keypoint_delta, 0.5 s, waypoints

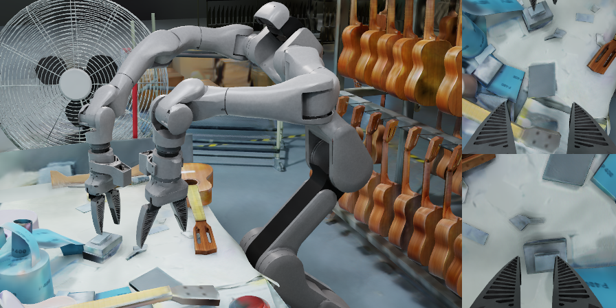R -370 765 1474, 1 100 0, -50 1 -87, 65. L -174 666 1227, -11 98 13, 76 0 65, 118. Base. Camera 853, 0 34 94, 100 0 0

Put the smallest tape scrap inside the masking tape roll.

R543493568514501475481499521 L500500500500500500500500500 B500500500
